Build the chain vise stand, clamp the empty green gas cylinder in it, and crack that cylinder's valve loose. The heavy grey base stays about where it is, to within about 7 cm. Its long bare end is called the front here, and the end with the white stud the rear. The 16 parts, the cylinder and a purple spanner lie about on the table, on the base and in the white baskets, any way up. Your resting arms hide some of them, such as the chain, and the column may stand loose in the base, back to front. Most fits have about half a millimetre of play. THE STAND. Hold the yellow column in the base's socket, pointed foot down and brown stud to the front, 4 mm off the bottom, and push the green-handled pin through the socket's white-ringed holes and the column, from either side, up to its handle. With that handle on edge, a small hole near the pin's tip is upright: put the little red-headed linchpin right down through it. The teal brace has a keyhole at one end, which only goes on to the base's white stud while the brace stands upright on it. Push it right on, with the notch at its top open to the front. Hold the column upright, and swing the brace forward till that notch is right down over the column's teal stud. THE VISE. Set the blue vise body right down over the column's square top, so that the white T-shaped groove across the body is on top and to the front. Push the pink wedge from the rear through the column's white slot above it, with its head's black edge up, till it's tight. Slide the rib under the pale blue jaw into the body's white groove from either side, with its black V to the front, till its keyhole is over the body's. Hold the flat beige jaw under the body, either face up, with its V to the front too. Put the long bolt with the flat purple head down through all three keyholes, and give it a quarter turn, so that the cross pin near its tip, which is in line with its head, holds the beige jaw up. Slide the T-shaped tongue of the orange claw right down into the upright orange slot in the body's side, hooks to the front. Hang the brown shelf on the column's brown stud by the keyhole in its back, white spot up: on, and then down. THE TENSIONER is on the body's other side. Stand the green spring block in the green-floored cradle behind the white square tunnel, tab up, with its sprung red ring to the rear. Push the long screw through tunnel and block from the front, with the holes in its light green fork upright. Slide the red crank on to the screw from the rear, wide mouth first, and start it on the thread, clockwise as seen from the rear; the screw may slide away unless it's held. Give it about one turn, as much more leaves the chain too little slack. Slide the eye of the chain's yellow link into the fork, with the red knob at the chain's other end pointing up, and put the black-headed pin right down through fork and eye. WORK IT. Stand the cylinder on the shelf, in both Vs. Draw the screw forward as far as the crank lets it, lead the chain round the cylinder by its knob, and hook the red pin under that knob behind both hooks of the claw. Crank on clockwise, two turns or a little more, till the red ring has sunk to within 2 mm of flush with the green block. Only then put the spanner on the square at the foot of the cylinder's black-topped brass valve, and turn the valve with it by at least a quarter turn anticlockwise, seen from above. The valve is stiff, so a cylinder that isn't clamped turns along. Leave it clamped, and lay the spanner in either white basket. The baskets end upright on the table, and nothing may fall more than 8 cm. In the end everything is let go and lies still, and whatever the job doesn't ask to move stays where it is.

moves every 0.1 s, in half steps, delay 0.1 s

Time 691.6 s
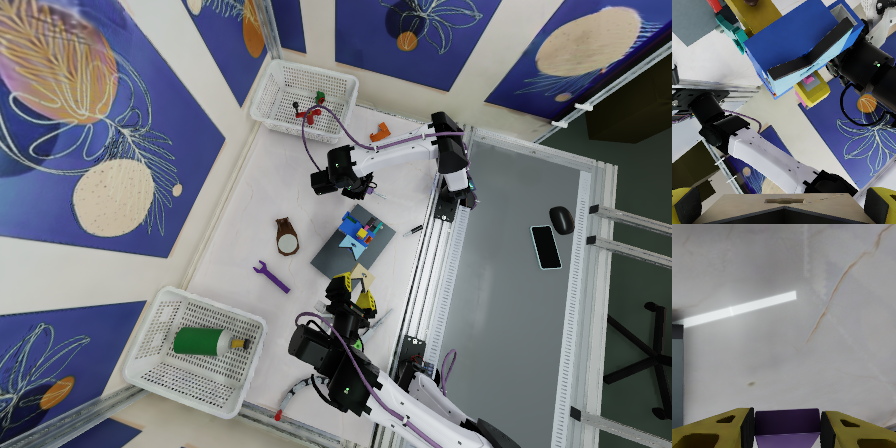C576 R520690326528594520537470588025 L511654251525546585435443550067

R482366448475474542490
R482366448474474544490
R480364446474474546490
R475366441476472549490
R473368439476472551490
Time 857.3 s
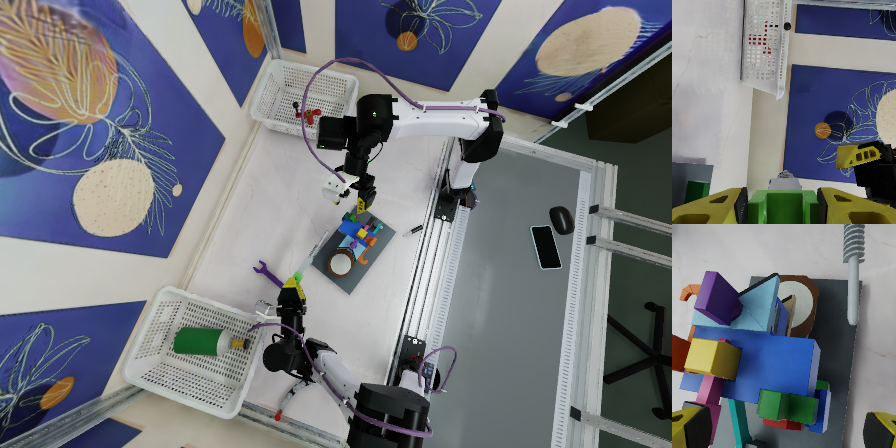C576 R505654296487571431414526543059 L469674251495508600493401508028

R518498501495498493500 L531470471514490512490
R516498501495500493500 L529472474512490512490
R512498500495500495500 L522472477510490512490
R508498499 L515474480508490511490
R504500499 L507476483508490511490
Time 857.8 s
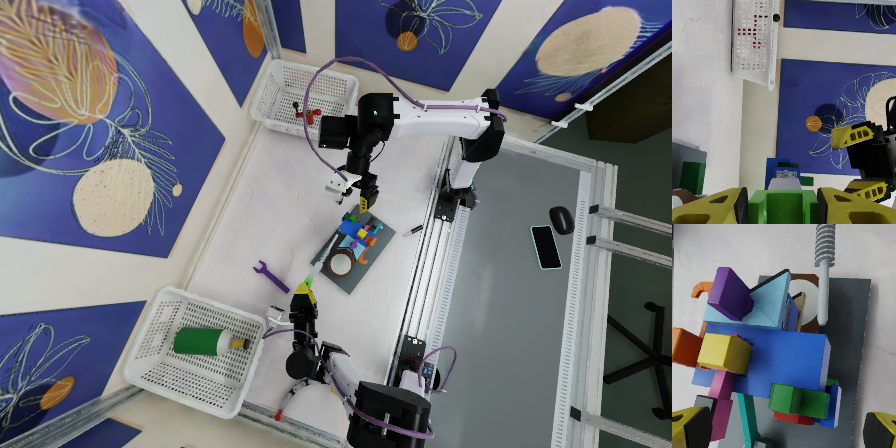C576 R507654296488570429414529542059 L476675248493503600494400502028

L502480486507490509490
L502486488505492509490
L502496490503492505490
L503502492502492502490
L503506494502492500490
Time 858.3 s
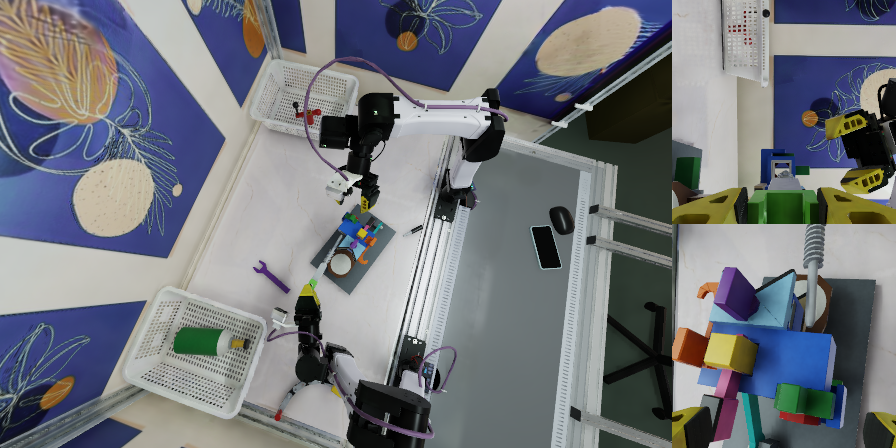C576 R507654296489569428414530542059 L479673247493499600499400499028

L499504494500494498490
L495504495500494498490
L493500495500492498490
L493500495500492498490
L493502495500492498490
L493500495500494498490
L495500495500494500490
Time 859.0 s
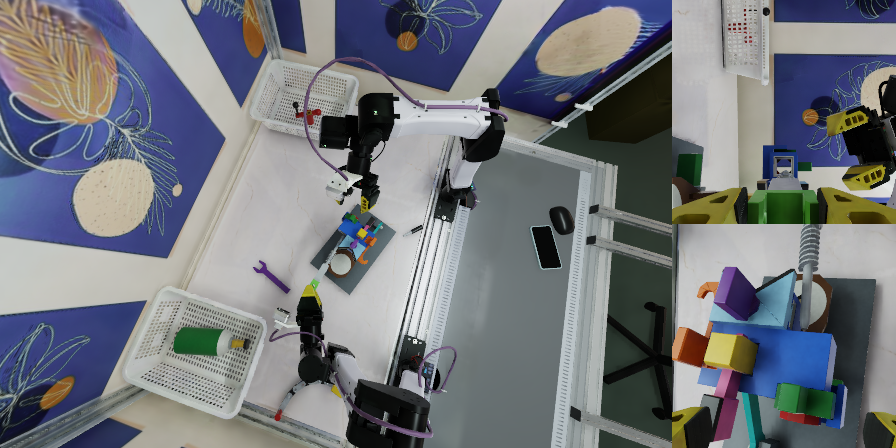C576 R507654296489569428414530542059 L480674247493499600499400499028

L492498497500494500490
L492498497500494500490
L492496497
L494496497
L496496497
